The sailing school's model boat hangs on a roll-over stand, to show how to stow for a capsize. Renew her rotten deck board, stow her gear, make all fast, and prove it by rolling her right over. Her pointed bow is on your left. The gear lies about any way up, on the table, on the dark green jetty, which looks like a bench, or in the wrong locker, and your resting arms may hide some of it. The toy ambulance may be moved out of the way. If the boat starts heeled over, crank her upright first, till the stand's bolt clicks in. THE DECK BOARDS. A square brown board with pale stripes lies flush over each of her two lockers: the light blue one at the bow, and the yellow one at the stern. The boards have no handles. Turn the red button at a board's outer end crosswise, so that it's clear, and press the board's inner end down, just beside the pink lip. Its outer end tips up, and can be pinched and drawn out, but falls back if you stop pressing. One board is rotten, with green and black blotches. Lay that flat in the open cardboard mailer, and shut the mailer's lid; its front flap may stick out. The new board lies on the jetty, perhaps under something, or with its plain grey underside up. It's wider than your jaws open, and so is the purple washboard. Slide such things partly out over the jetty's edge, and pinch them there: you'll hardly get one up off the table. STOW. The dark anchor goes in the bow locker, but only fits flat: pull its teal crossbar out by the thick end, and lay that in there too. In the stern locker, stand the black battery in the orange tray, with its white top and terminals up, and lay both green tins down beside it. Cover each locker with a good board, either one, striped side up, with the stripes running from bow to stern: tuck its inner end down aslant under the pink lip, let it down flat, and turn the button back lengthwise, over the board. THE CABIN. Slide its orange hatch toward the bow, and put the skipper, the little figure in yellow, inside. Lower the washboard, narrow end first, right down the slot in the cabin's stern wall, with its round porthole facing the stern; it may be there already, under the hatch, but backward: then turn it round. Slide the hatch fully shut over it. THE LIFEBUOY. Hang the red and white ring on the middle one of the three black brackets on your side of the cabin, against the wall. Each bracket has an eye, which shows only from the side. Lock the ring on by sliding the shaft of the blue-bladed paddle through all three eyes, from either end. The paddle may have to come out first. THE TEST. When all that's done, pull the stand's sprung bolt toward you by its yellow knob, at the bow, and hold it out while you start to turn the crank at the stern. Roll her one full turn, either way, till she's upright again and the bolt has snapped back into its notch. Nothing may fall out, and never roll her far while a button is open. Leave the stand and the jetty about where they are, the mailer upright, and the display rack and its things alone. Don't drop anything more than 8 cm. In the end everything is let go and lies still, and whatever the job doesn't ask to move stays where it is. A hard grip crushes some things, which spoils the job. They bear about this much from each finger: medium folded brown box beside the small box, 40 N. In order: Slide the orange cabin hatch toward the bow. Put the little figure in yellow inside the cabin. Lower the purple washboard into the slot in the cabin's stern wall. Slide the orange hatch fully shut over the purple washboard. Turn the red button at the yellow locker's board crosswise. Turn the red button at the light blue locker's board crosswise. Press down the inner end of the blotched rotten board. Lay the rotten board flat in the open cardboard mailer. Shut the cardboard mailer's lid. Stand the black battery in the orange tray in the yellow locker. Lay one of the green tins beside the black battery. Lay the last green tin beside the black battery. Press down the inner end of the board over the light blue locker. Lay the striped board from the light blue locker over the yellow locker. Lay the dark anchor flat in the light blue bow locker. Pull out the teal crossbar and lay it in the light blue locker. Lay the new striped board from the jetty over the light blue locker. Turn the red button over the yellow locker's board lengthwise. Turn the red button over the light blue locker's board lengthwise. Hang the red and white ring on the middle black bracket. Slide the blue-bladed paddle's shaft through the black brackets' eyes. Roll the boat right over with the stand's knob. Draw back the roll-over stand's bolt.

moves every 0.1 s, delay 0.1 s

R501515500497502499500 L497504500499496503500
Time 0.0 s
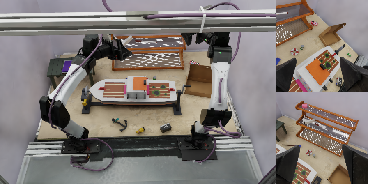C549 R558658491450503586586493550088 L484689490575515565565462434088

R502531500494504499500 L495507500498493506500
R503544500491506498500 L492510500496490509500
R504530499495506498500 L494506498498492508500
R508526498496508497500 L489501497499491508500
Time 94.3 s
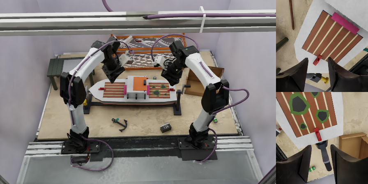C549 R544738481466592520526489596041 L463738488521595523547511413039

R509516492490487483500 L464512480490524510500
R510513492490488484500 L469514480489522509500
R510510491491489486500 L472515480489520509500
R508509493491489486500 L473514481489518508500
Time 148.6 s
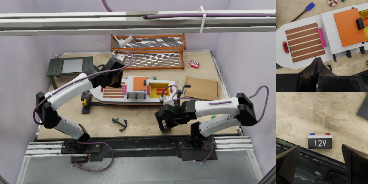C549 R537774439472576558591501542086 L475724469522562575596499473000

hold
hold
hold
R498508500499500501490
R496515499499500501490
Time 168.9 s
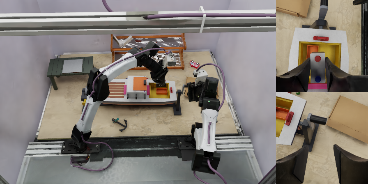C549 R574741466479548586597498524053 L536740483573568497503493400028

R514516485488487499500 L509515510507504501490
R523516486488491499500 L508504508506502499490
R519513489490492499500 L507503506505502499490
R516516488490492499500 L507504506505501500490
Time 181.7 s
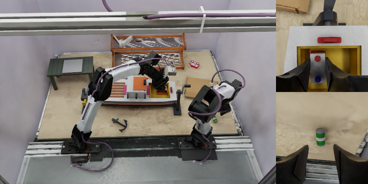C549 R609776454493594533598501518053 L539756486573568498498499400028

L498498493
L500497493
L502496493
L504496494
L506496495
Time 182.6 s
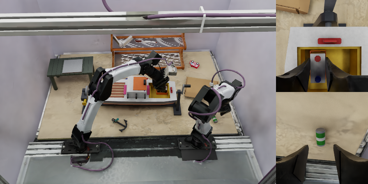C549 R609776454493594533598501518053 L539755486573568498498499400028

L504500505
L502500506
L500500506
L498500506
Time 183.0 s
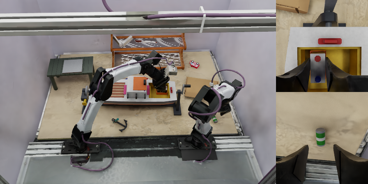C549 R609776454493594533598501518053 L539755486572569498498498400028

L496500505
L495500503
L497502501
L498504499
L500505497
L502504496
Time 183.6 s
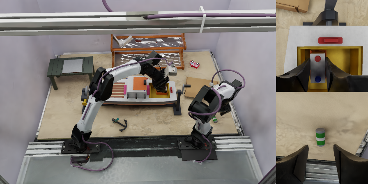C549 R609776454493594533598501518053 L539757486572569497499498400028

L501502498
hold
L499500498
L499500498
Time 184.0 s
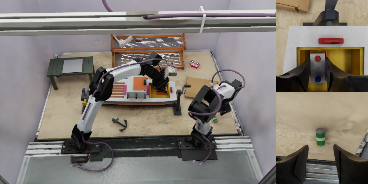C549 R609776454493594533598501518053 L539757486572569498499498400028

L499501498
hold
hold
hold
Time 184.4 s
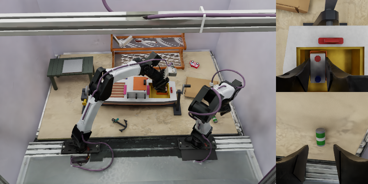C549 R609776454493594533598501518053 L539757486573568498499499400028

hold
hold
hold
hold
hold
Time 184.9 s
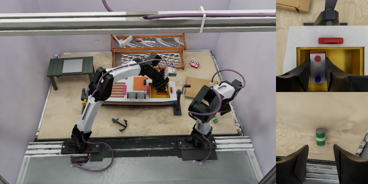C549 R609776454493594533598501518053 L539757486573568499499499400028

L499500499500501501514
L499500499500501501509
L499500499500501501508
hold
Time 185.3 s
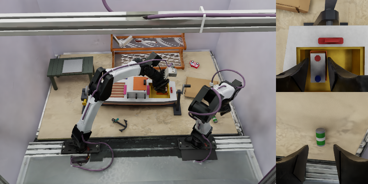C549 R609776454493594533598501518053 L539757486572569499498500400037

hold
hold
hold
hold
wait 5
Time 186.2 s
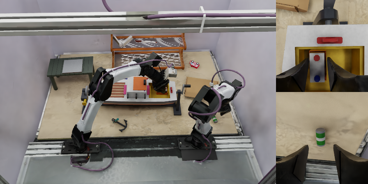C549 R609776454493594533598501518053 L539758486572569499498501400036

hold
hold
L502499502
L502499503
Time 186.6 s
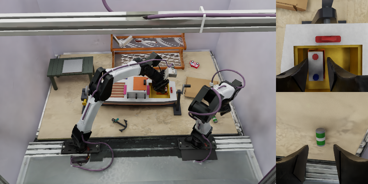C549 R609776454493594533598501518053 L538757485571570498497500400036

L502499503
L502487503
L502475503
L501464502
L499464500
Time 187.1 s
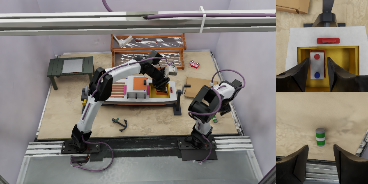C549 R609776454493594533598501518053 L539752486573568499497501400036

L496483497497499502500
R499509500 L495500496496499504500
R498516499 L494514496495499505500
R497517499 L495516498496499505500
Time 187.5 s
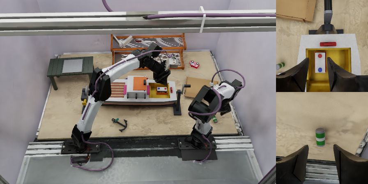C549 R609776455493594533598501518053 L540741486575566500497503400036

R495522496 L498513500497499504500
R494522496 L499511501498499503500
R495521496 L500510501
R495517496 L499505501
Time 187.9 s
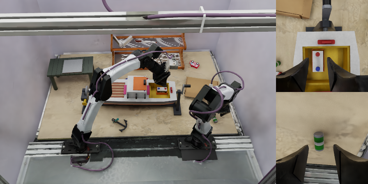C549 R610780455494594534598500518053 L539743486573568498497500400036

R496516496
R496516496
R494518495
R494518494
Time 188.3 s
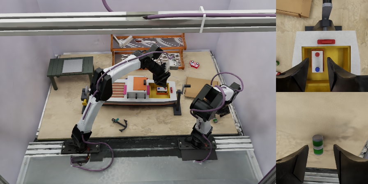C549 R610783456494594535598499518053 L539745486572569498498499400036

R494516494
R494513495
R494511494
R494509494
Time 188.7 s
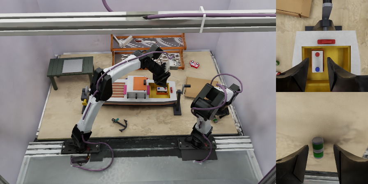C549 R610785456494594535598499519053 L539745486572569498498499400036

R493509493
R492509493498501502500
R492509493498501502500
R493508494498501502500
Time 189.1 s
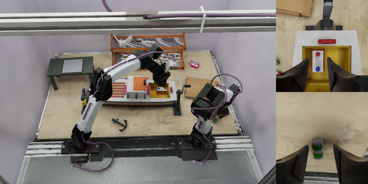C549 R610786455494594534598500518053 L539745486572569498498499400036

R497504497
hold
hold
hold
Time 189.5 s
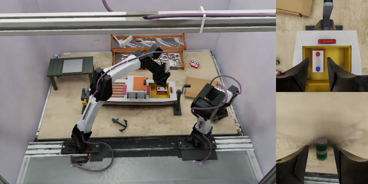C549 R608787455493594534598501518053 L539745486572569498498499400036

hold
R500500499500500500460
R500500499500500500460
R500500499500500500460
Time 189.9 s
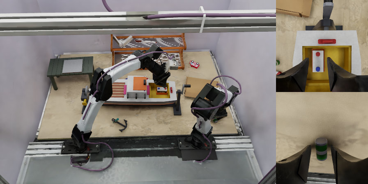C549 R608787455493594534598501518032 L539745486572569498498499400036

R500500499500500500480
R500500499500500500480
R500500499500500500480
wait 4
R494482497500502500490 L486480500500497499500
R488464495500503500490 L471462500500494500500
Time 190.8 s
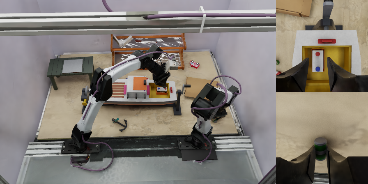C549 R608787454493594534598501518021 L539745486572570498498499400036

R478457496500504500490 L459456496500493500500
R473456501500505500490 L452453493501492499500
R468462503499505501490 L450459490501492499500
R474474499497506502490 L462475489500495500500
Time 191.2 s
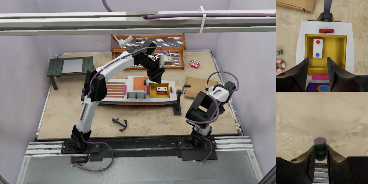C549 R602778454494593536598500518021 L529735485573569503504500400036

R475474500497508501490 L465486489499495501500
R476472503498508500490 L463495490498496502500
R472468507500508499490 L456497488497495503500
R479471507501507499490 L464491492499496501500
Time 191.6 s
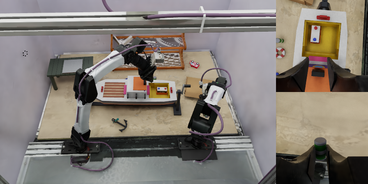C549 R592773454492594533598503517021 L518730482572569506509500400036

R479472507501509499490 L463487490500496500500
R477472507500510499490 L463488487
R472469510500509498490 L457494484499497501500
R478471510502508498490 L464495487
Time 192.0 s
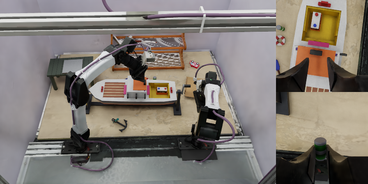C549 R583767456492594532599503516021 L506727480572569511515500401036

R480472510502510498490 L465496485499499501500
R478473510501510499490 L464496484499500500500
R473471512501510498490 L459500481498500501500
R477474512502508499490 L465500484
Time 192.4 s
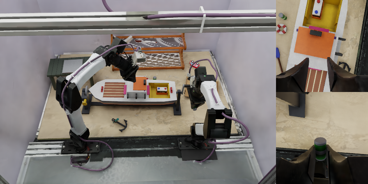C549 R573761458492594532599503515021 L494725477570569515520501402036

R479475512502510499490 L466498483498501500500
R478475512502510498490 L466500482498501500500
R472472515502509498490 L460504480497500500500
R476475515503508498490 L467503482
